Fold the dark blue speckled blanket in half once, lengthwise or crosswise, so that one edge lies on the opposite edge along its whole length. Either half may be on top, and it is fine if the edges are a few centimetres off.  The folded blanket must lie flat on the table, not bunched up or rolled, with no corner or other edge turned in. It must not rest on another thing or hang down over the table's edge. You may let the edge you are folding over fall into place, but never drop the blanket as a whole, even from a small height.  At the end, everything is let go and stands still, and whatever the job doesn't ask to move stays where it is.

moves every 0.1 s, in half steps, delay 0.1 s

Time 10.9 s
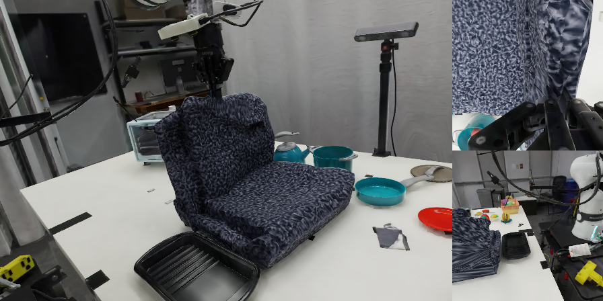C519 R493526434498600500427499568010e410434352

R540510452517494513490
R542516453519496515490
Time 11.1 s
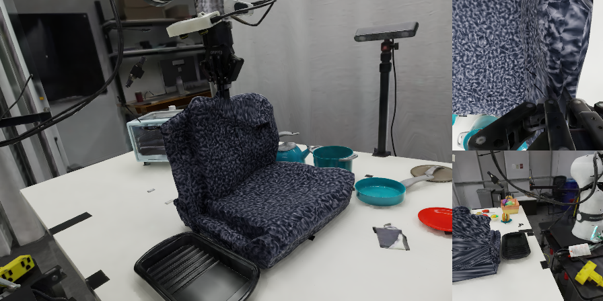C519 R497526430496600502427496568010e412434351

R546524451521496518490
R536522461519496515490
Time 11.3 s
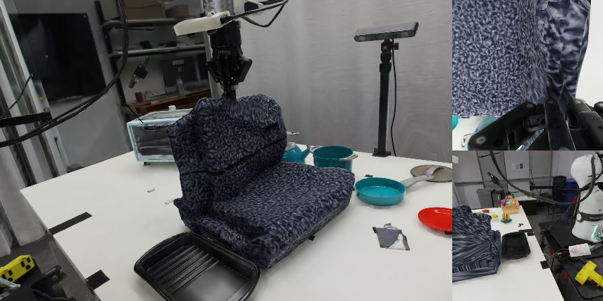C519 R501527426493600504427492568010e414435350

R541526462519494515490
R540528466521494516490
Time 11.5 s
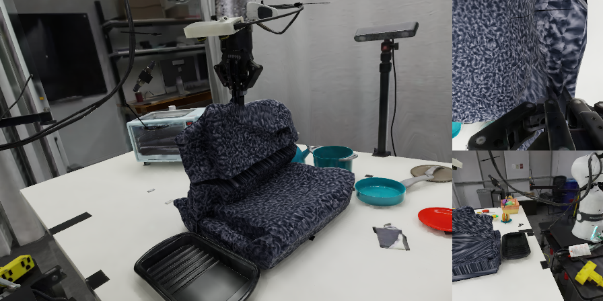C519 R505530421490599507428488568010e417436350

R544532464524494518490
R537524471521494516490
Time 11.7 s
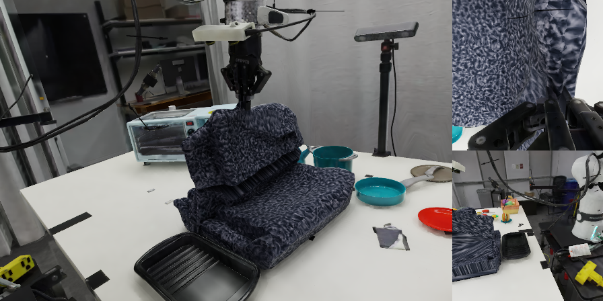C519 R508533418486599510428483568010e419437350

R540530474521494516490
R540536478523494517490
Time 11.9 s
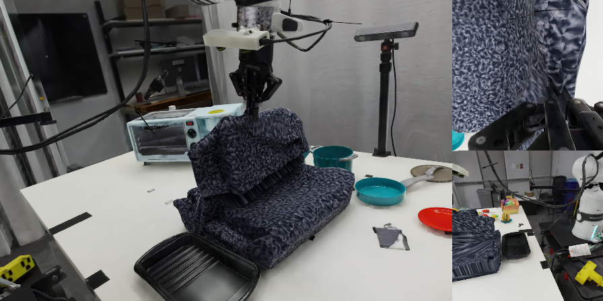C519 R512537414483598513429478567010e423438349

R546546477524494518490
R540536482522494514490
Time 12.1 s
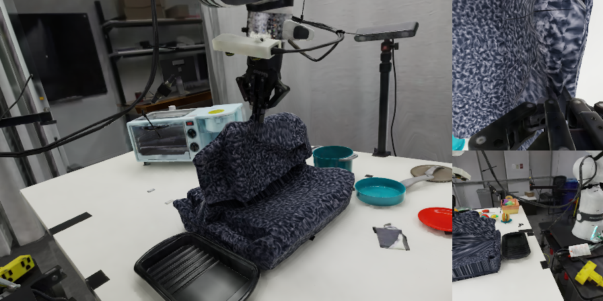C519 R514540411479596516430473566010e426441349

R541542484522494514490
R540546485524494515490
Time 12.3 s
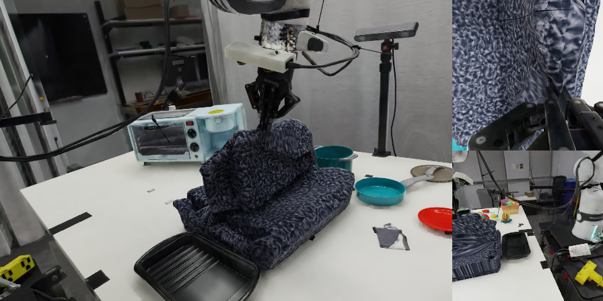C519 R517545408475595520432468566010e430444349

R543552485525494516490
R538542489522494514490
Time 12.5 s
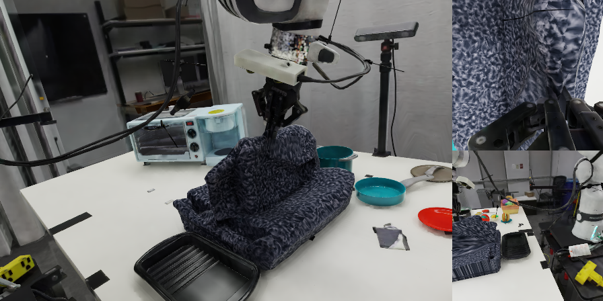C519 R520549406471593523433463564010e434447349

R543544485523494512490
R546544484523494512490
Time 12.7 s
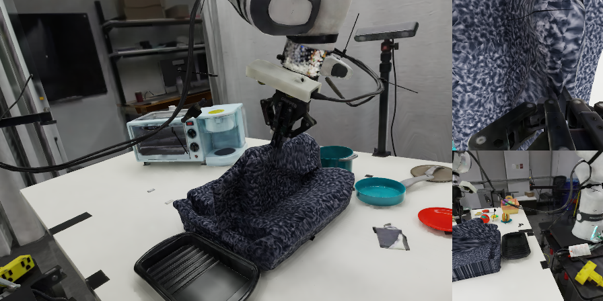C519 R522554403467591526434458563010e439451348

R552550481525496513490
R546536487521496511490
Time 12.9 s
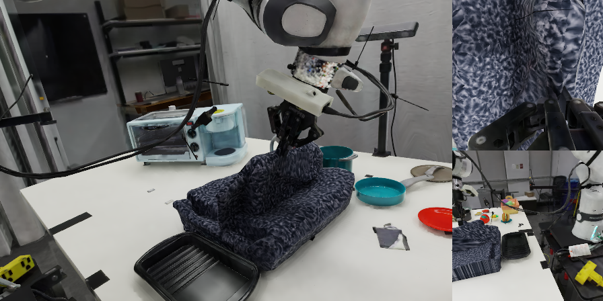C519 R524559401463589528436454561010e443455347

R551538483521496511490
R547540485522496509490
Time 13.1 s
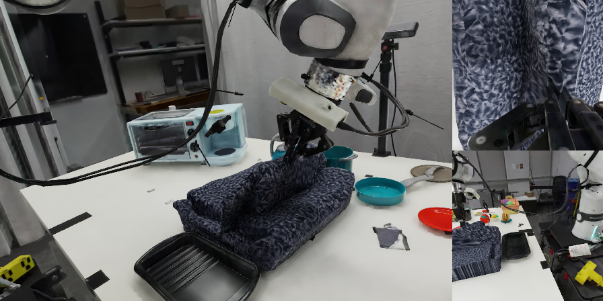C519 R527562398460586531438450560010e448460346

R545544488522498509490
R535536496517498506490
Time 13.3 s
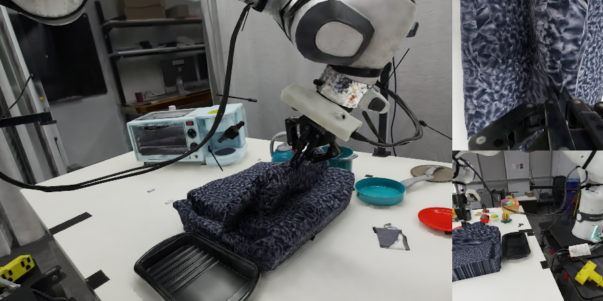C519 R530565396457584534439446558010e451464344

R531534500516498505490
R525528506516498505490
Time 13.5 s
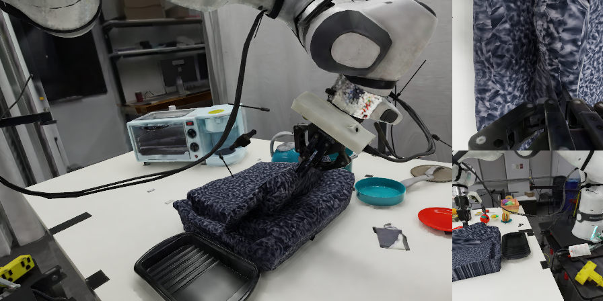C519 R532568393456582536441443557010e455469342

R522524509515498502490
R522524509515498502490
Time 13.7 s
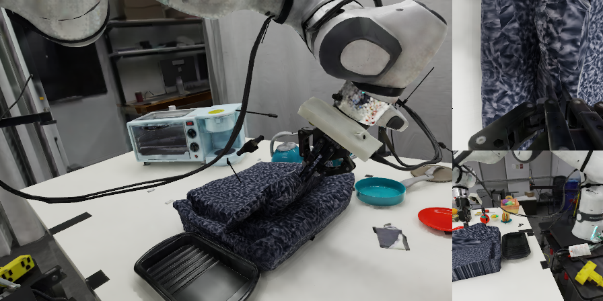C519 R534570392454581537441442556010e457472340

R520522510515498502490
R519520512513498501490
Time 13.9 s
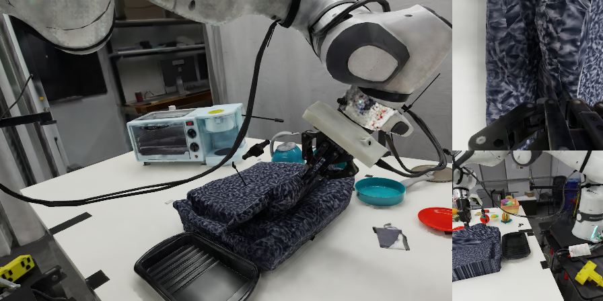C519 R535571392453580537442440555010e458475339

R519520512513500501490
R519520512512500500490
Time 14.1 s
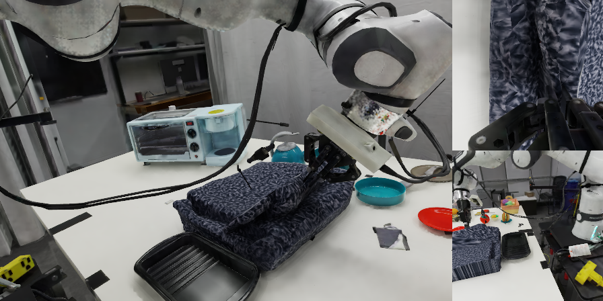C519 R535572391452579538443439555010e459478338

R519520512513500499490
R516516512511500498490
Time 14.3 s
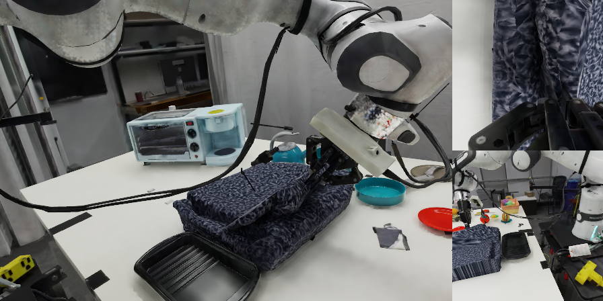C519 R536573391451578539443438554010e460480337

R515512514509500496490
R514508516509500496490
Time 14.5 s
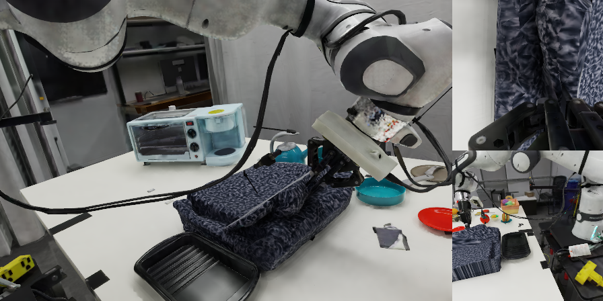C519 R536574390451578539444437554010e461481337

R513506517509500496490
R513506517509500496490
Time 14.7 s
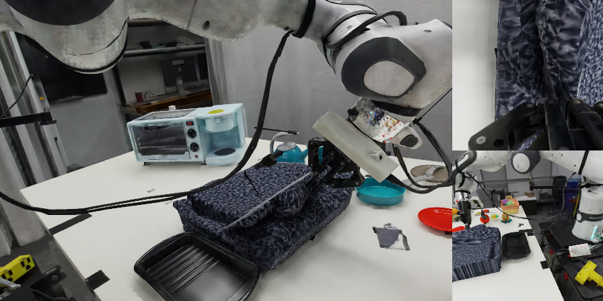C519 R536574390450577539444437553010e461482336

R511506516509500496490
R511506516508500495490
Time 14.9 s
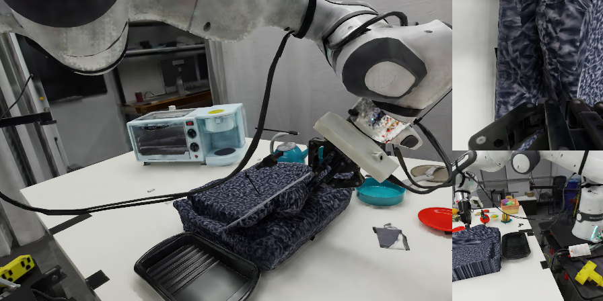C519 R536575390450577540444436553010e461482336

R509504515505502496490
R507502512
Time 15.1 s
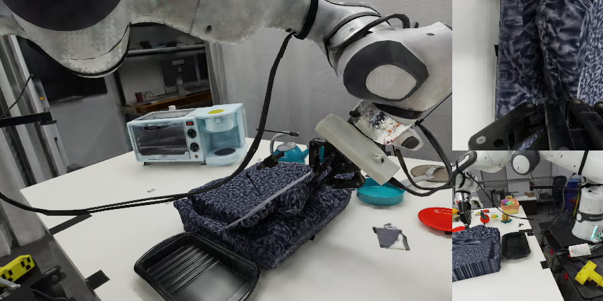C519 R537575391451576541443436551010e462483336

R506502509
R507502504
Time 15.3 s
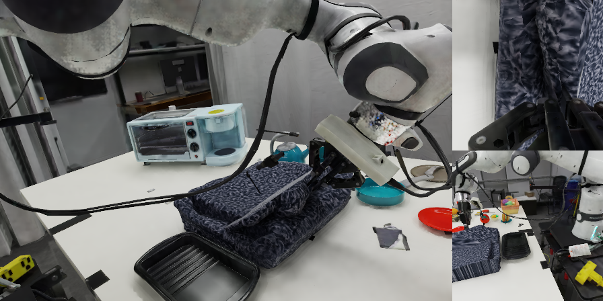C519 R537575392451576542443435551010e462484336

R505502503
R504502500
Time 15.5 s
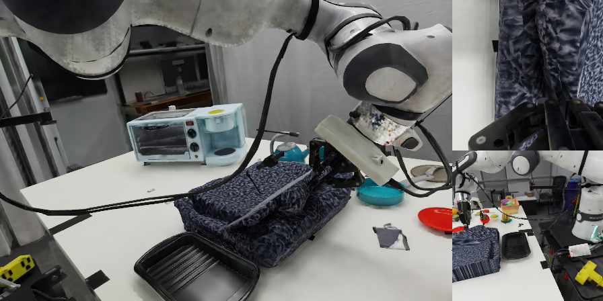C519 R537575392451576543443435551010e462484336

hold
hold
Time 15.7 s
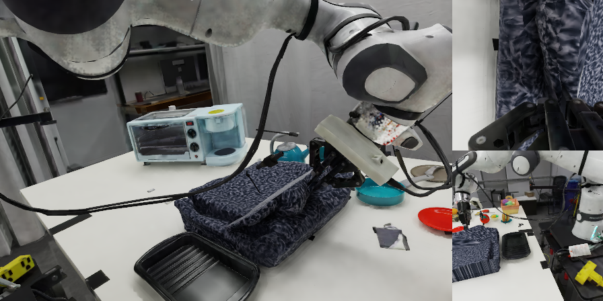C519 R537575393451576543443435551010e462484336

hold
hold
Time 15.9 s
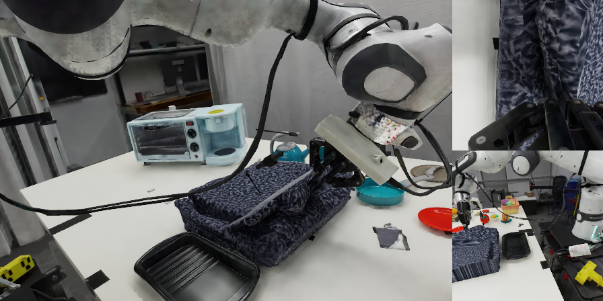C519 R538575393452577543443436551010e461484336

R500500496
R499500494
R499500494
R499500494
R498500496
R498500496
R498498496
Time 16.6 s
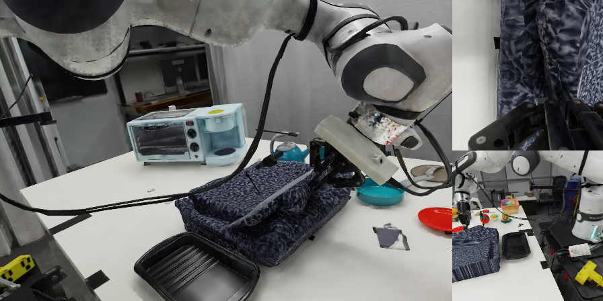C519 R538575393452577543443436551010e461484337

R498498496
R498498496500500500520
R498498496500500500520
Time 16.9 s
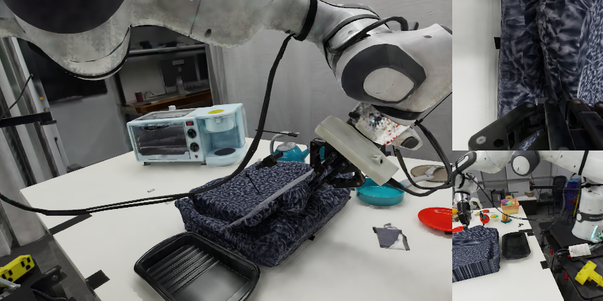C519 R538575393452577543443436551010e461484337

R497498498500498500519
R488492504502496504510
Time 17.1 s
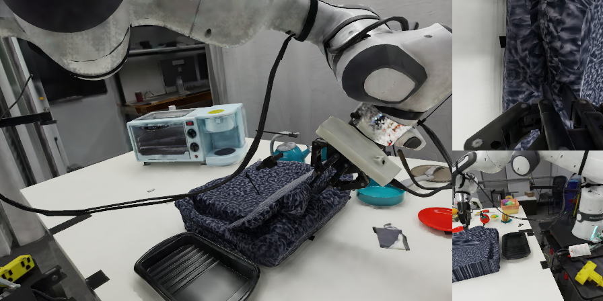C519 R539576392454578542442437553024e461484337

R484490506502496504500
R484492506502496504500
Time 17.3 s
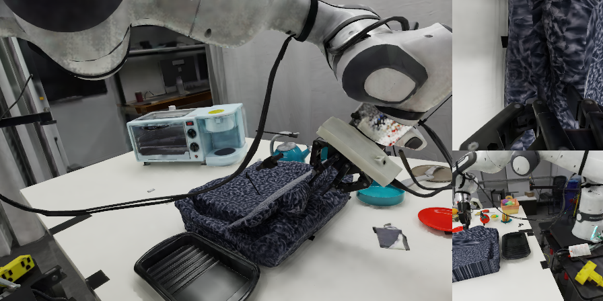C519 R540576392454578542442438553029e461483337

R485492505502496504500
R486494503502496504500
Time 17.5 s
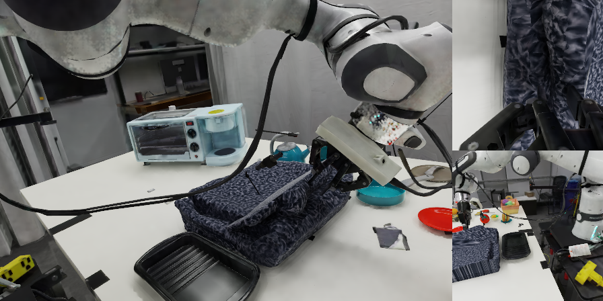C519 R539576392454578542442438552029e461483337

R487496501
R491500499
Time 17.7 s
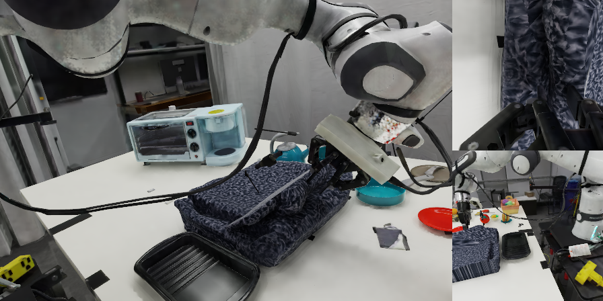C519 R538575392453578542442437552029e461483337

R494500498
hold
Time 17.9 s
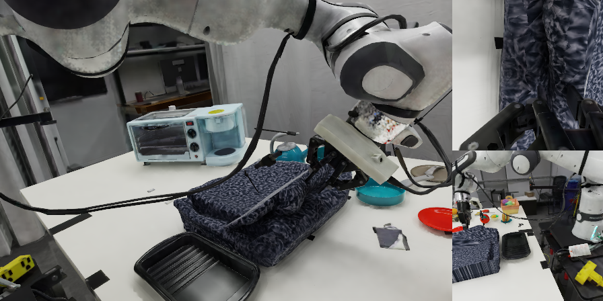C519 R538575393453577542442436551029e461483337

R507488493497500498540
R513474487494500494540
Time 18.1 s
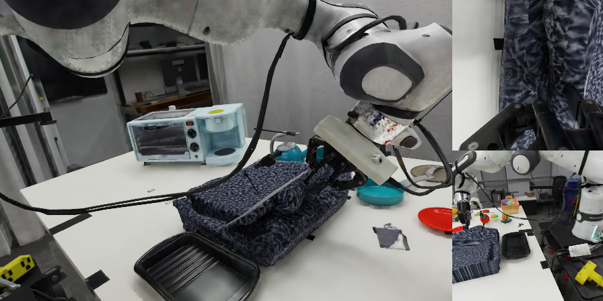C519 R537575393452577542442436551031e461483337

R518448483489500488540
R520428480483500482540
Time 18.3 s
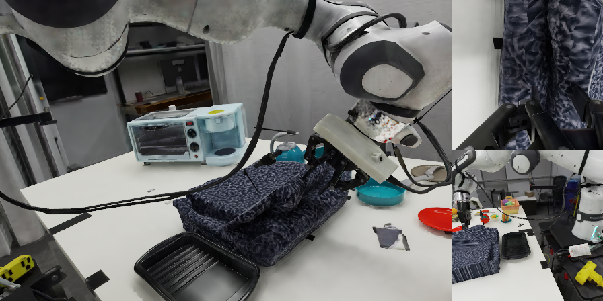C519 R538574393453577542442437551046e461482337

R517402480476502475537
R516386482472504470528
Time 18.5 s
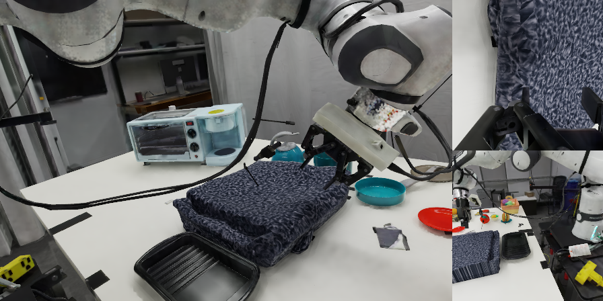C519 R538569392454579540439439551065e459477338

R512380489468506465519
R507378493468508465509
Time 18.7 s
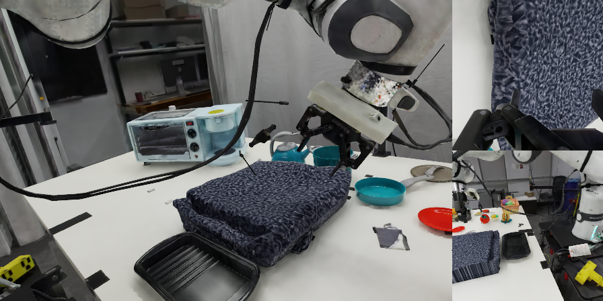C519 R538560392459584535435446553083e456470340

R502390494469508466500
R502402494473510468500
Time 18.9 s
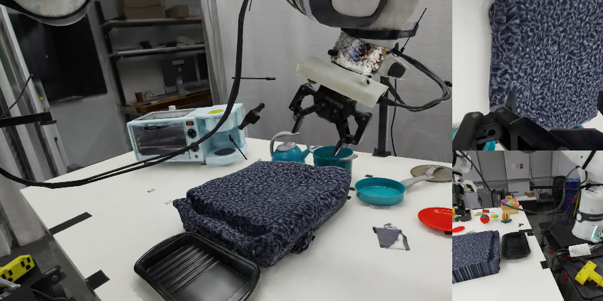C519 R538551393465589529431455556088e450461343

R506438490480510475500
R514468485487510483500
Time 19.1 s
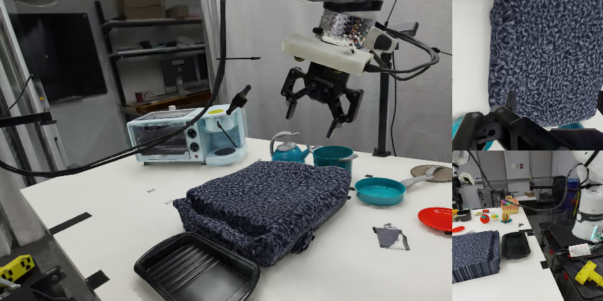C519 R536543394470592523428462558088e445455345

R522492481491510487500
R530504479492510490500
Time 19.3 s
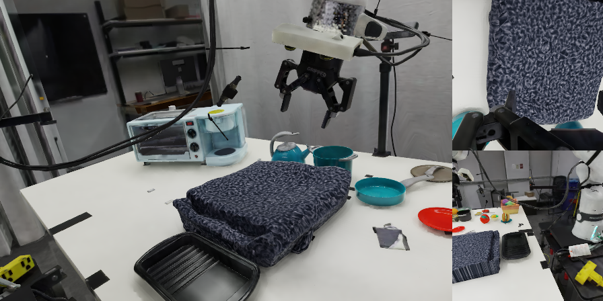C519 R534540394472593522428464559088e442451345

R532506483492510490500
R534502488493508488500
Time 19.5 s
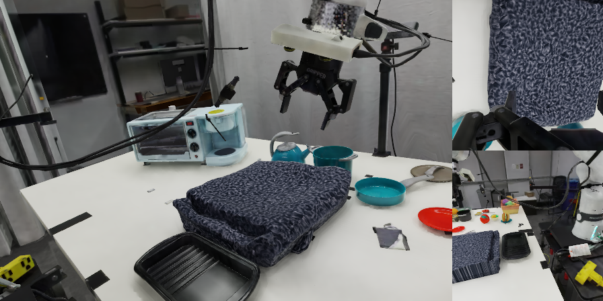C519 R534541393472594522428465560088e442451345

R529498495495506490500
R520498498497504493500
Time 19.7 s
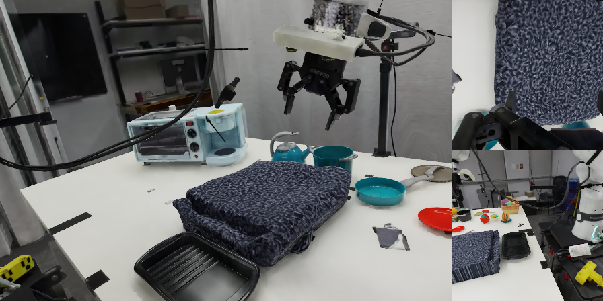C519 R536541392475594521429467562088e442451345

R509498501
R504500500
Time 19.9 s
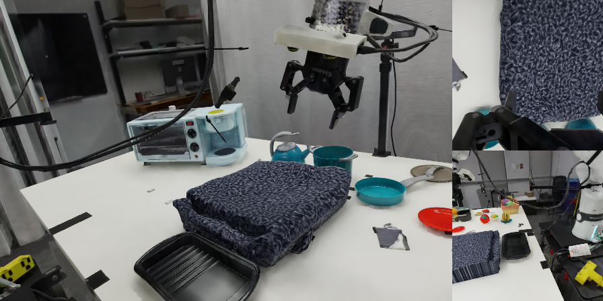C519 R538541392477595521429469563088e441451345

hold
hold
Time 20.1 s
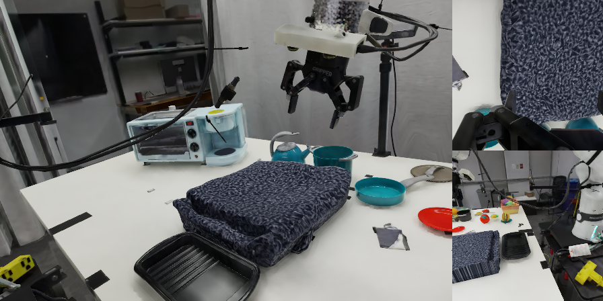C519 R538541392477595520429469563088e441451345

hold
hold
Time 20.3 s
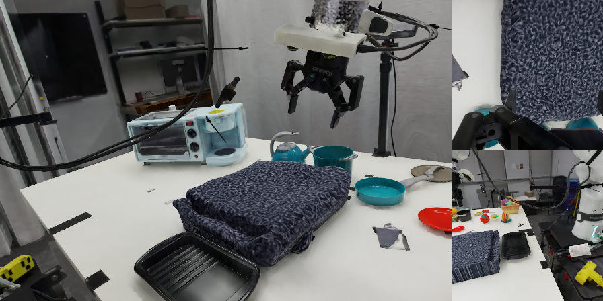C519 R538541392477595520429469563088e441451345

hold
hold
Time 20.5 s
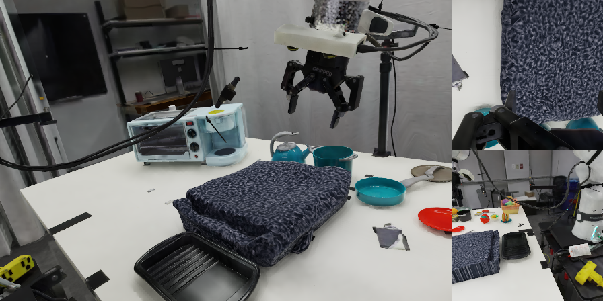C519 R538541392477595520429469563088e441451345

hold
hold
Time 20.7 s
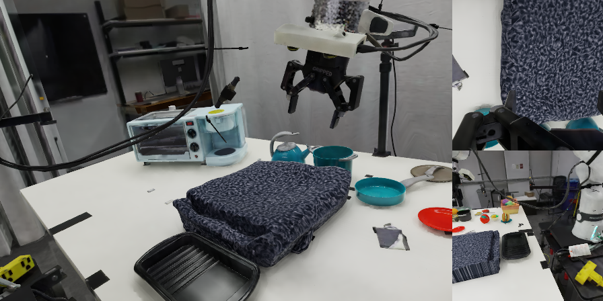C519 R538541392477595520429469563088e441451345

hold
hold
